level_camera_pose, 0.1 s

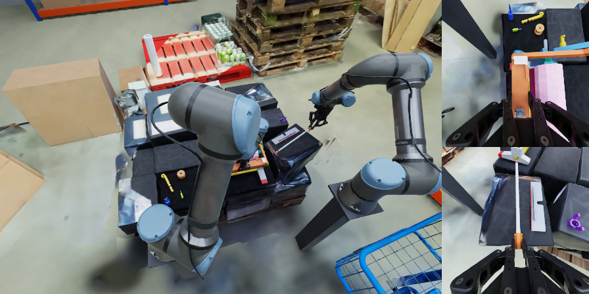R 601 1085 994, -40 87 -29, -60 -1 80, 19. L 86 962 608, -25 97 -5, -22 -1 98, 37. Camera 1146, -1 79 61, 100 1 0
R650771499460587471440499580019 L522740402475597495478499598037

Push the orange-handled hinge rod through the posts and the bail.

R650767499460587471440499580000 L522740402475597496478499598000
